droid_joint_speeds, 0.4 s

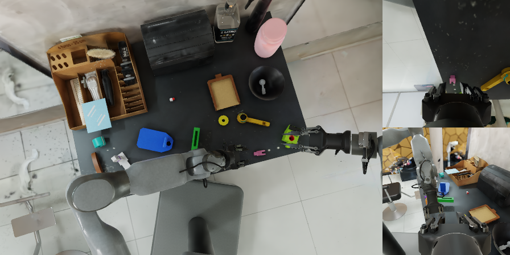R joints 61 35 -98 67 78 -1 -84, 533 -187 252, -3 84 -54, 100 5 2, 30. L joints 133 62 -84 -103 87 -15 -6, 475 -117 50, 19 -68 -71, 96 27 0, 38. Camera 421 114 1150, 12 1 -99, 14 -99 1

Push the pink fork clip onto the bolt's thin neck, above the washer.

[0.00, 0.00, 0.00, 0.00, 0.00, 0.00, 0.00, 0.66, 0.19, 0.22, 0.00, 0.21, 0.02, 0.09, 0.08, 0.57]
